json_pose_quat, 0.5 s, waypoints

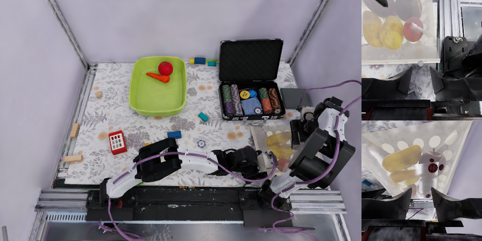R 207 -466 91, 16 0 -99, -1 -100 0, 59. L 109 -294 39, 5 -85 -52, -100 -7 2, 55. Camera -182 6 950, 51 2 -86, 1 -100 -2
{"right": {"position": [0.207, -0.466, 0.091], "rotation": [0.000, 0.997, -0.007, 0.080], "gripper": 0.059}, "left": {"position": [0.109, -0.294, 0.039], "rotation": [0.339, 0.640, -0.593, 0.353], "gripper": 0.055}}

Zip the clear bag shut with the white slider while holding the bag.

{"right": {"position": [0.217, -0.468, 0.074], "rotation": [-0.005, 0.996, -0.002, 0.093], "gripper": 0.060}, "left": {"position": [0.114, -0.301, 0.046], "rotation": [0.349, 0.631, -0.587, 0.368], "gripper": 0.070}}
